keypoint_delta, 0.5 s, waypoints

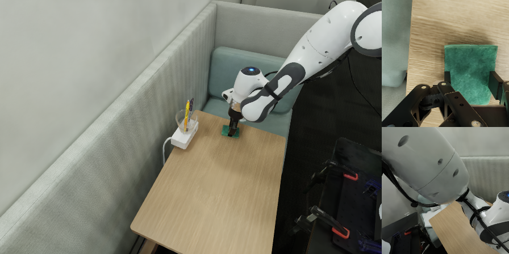R 232 783 667, -2 100 1, -21 0 -98, 51. Camera 796, 4 75 66, 100 -5 0

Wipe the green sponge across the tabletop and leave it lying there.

R521504514496501458514500535
